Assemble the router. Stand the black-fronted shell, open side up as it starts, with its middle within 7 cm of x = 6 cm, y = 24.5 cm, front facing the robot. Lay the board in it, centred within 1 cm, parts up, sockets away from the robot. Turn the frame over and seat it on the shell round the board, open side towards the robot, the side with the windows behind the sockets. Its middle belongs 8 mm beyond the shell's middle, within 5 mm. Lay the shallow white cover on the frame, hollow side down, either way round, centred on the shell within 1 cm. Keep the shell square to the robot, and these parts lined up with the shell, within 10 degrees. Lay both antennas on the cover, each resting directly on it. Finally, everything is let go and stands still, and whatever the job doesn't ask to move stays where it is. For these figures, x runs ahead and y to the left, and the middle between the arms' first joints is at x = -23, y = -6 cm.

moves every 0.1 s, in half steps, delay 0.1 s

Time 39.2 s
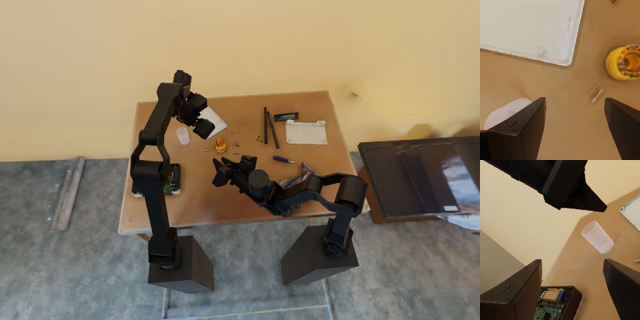C559 R483686359428505570553569549043 L464693401518595523574502433043

L546500557502526499500
L521500528500514500500
L508500509
hold
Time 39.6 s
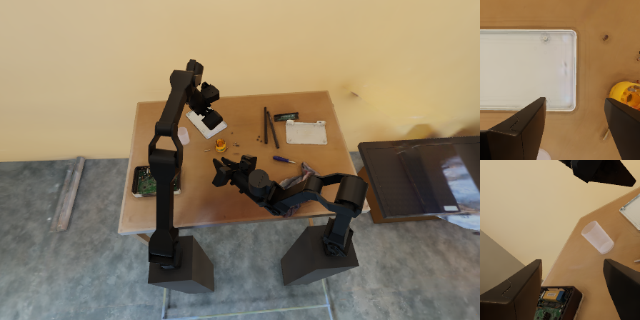C559 R483686359428505570553569549043 L472694411522595521563502422043

hold
hold
hold
L509526505500500500489
L517554510498500501489
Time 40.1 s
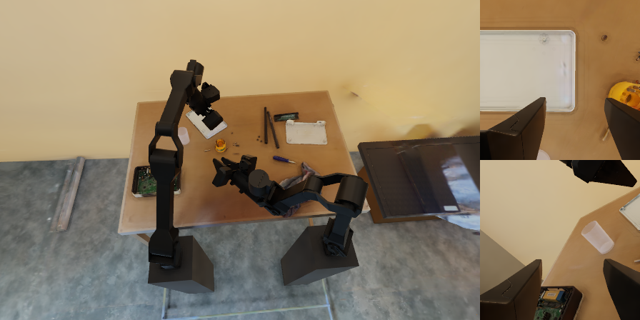C559 R483686359428505570553569549043 L472695411523595521563502422039

L523580514496500500486
L529588516496500500494
L523574514498500501493
L518556512
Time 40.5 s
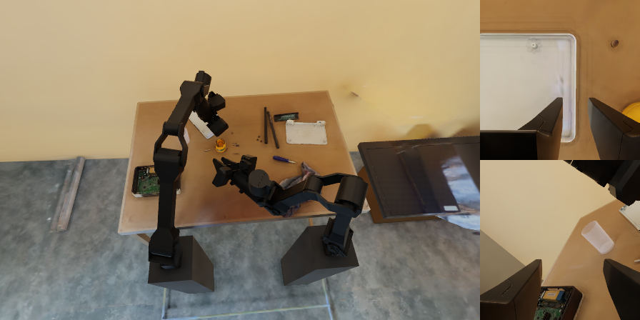C559 R483686359428505570553569549043 L477710413522596519562501422020

L511534506
L507524506
L506522504
L504522505
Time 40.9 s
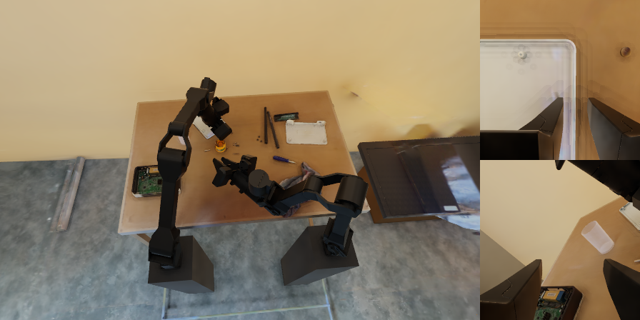C559 R483686359428505570553569549043 L479717414522596519562501422018

L501512502
L500506500
hold
hold
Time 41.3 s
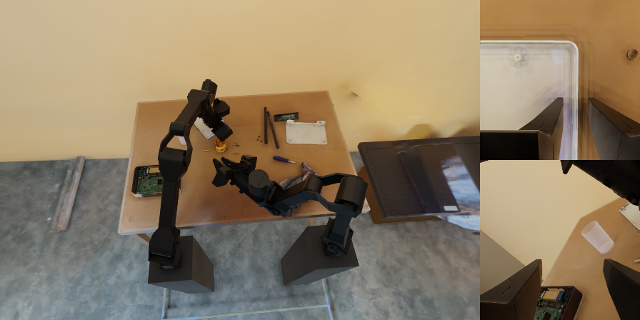C559 R483686359428505570553569549043 L479719415522596519562501422018

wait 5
L497504499
L499504498
L500506500
L500500500
hold
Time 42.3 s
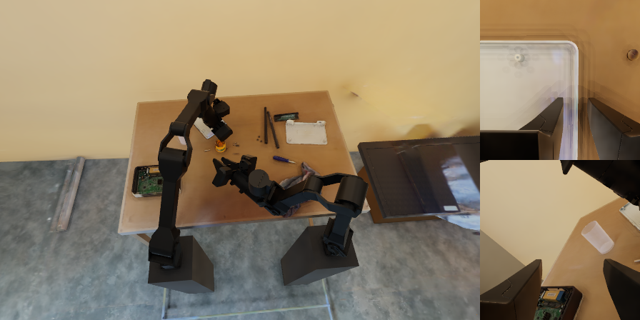C559 R483686359428505570553569549043 L480719415522596519562501422018

hold
hold
hold
L502500499500500500482
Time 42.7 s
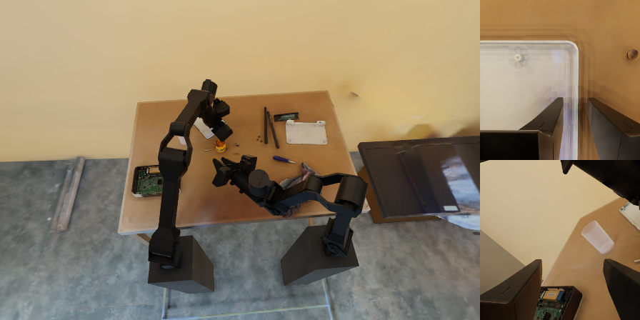C559 R483686359428505570553569549043 L480719415522596519562501422018

L502500499500500500482
L500502500500500500495
hold
hold
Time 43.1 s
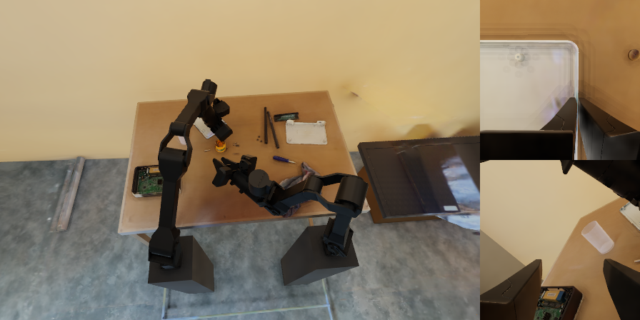C559 R483686359428505570553569549043 L479719415522596519563501422000

hold
L498470496
L499434494
L499400487506498498500
L499380483510498498500
R483494516 L490402482503478492500
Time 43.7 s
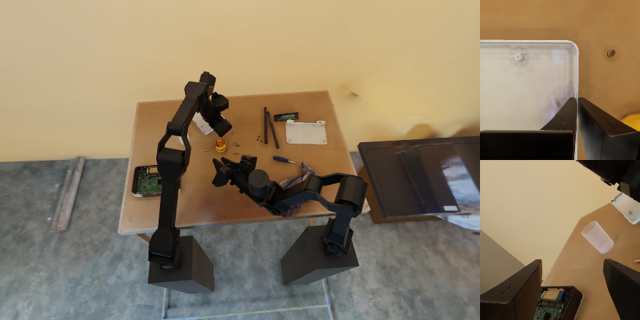C559 R483686359428505570553569549043 L479706413522595520563501423000

R466490532503500501500 L485430485495460487500
R462488538503502503500 L477452488490444481500
R466488532 L476456489489438479500
R479494518 L475454491491436478500
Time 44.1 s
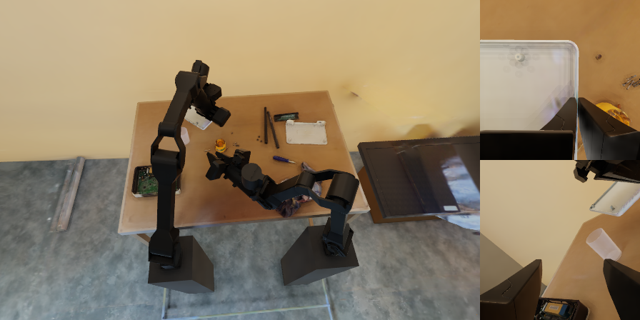C559 R477684364429503570552570549043 L476693410524595523583493444000

R494498507 L475454491491434478500
L475454493490436476500
L475458493490436476500
L476460495490436476500
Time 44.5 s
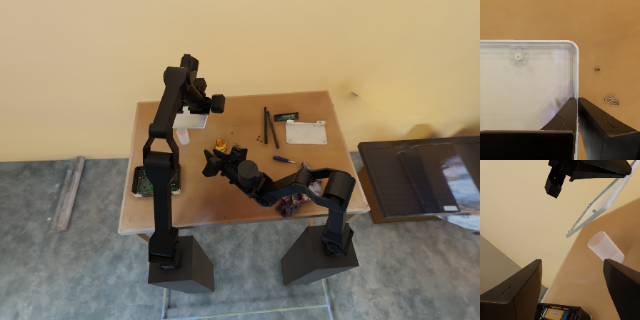C559 R476684366429503571552570549043 L470685409525593527597477489000

L474462496489436474500
L477466497489438474500
L477468497489438474500
L475472498489438474500
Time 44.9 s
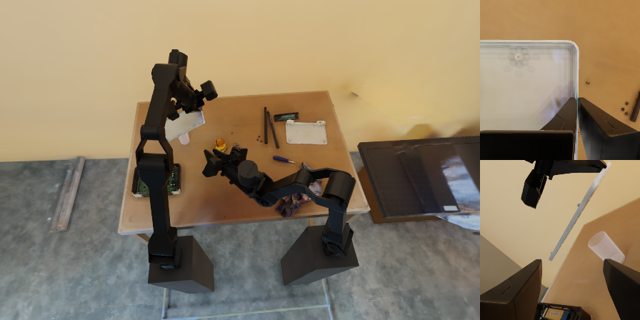C559 R476684366429503571552570549043 L465678408526592530587464534000

L475476498488438472500
L473478498486438471500
L474480500486438471500
L475482502486438471500
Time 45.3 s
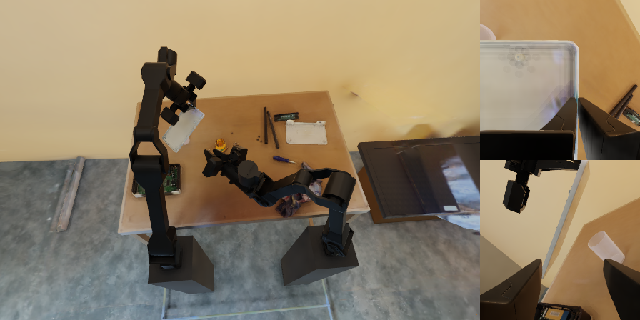C559 R476684366429503571552570549043 L460674407527590533556457570000

L475488502486440471500
L473486503487440471500
L475484502487440471500
L474488500489440470500
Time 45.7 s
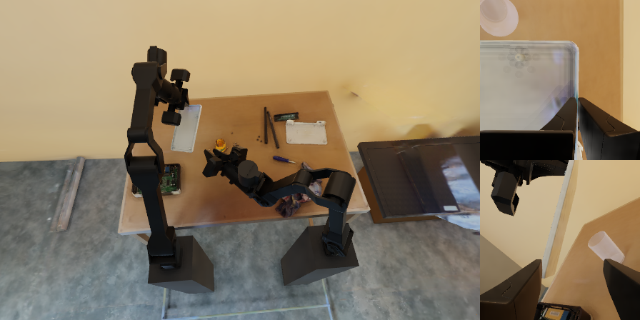C559 R476684366429503570552570549043 L455673407529589536513459590000

L474492500489440470500
L474500500490446472500
L477504497489452474500
L483506496492464482500
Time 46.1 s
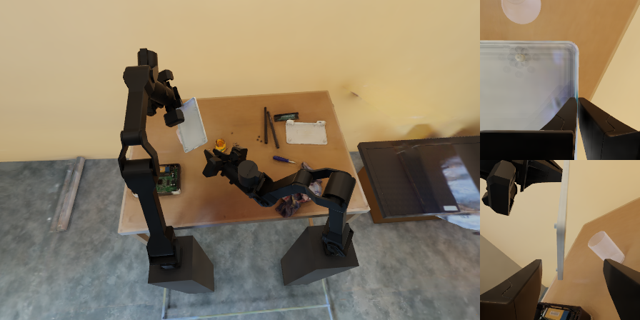C559 R476684366429503570552570549043 L450672407529587540469469590000

L490504496495474487500
L493496499499488492500
L499496498
L500494500
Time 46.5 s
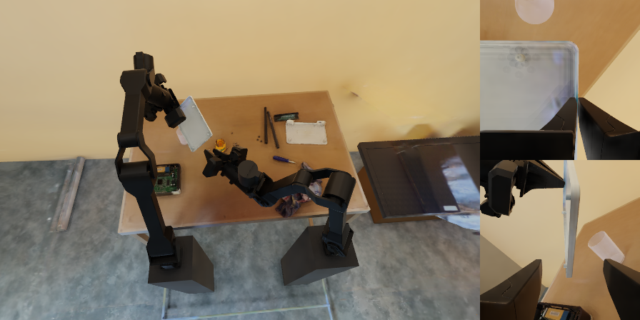C559 R476684366429503570552570549043 L448673406530586541452476585000

L501496502
L501494502
L500494500
hold
